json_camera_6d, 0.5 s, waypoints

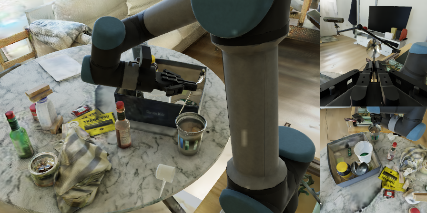R 86 -60 832, 97 14 19, 9 54 -84, 5. Camera 715, 0 -78 -62
{"arm": {"position": [0.086, -0.060, 0.832], "rotation": [0.221, -0.832, -0.509, 0.087, 0.537, -0.839], "gripper": 0.005}}

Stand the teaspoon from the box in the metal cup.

{"arm": {"position": [0.097, -0.032, 0.804], "rotation": [0.080, -0.791, -0.607, 0.203, 0.609, -0.767], "gripper": 0.000}}
